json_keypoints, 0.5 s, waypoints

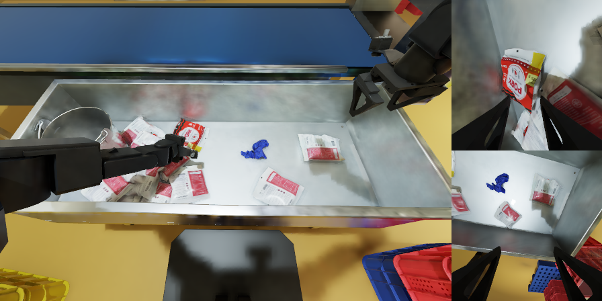R 492 -300 396, 0 -1 -100, 17 -98 1, 90. L 604 218 62, 68 -20 -70, -68 18 -71, 50. Base. Camera 217 25 682, 50 1 -87, 1 -100 -1
{"right": {"points": [491.4, -299.6, 515.9, 482.1, -246.3, 395.5, 501.3, -354.5, 396.3]}, "left": {"points": [521.8, 242.0, 146.0, 580.1, 224.8, 36.8, 627.5, 212.1, 86.5]}, "base": [0.0, 0.0, 0.000]}

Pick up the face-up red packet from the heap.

{"right": {"points": [491.4, -299.5, 515.8, 482.2, -246.4, 395.4, 501.4, -354.3, 396.3]}, "left": {"points": [542.4, 242.9, 127.6, 600.7, 226.7, 18.4, 647.9, 214.1, 67.4]}, "base": [-0.1, 0.2, 0.000]}
